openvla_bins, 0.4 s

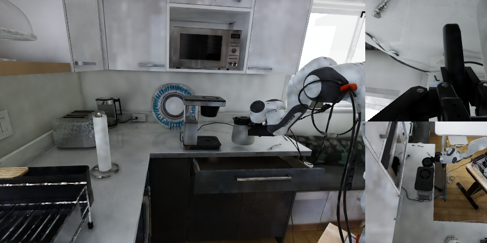R 512 48 1178, 39 36 84, -91 0 42, 18. Camera 716, 3 -95 -30

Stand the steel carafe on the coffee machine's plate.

125 120 148 131 78 113 1
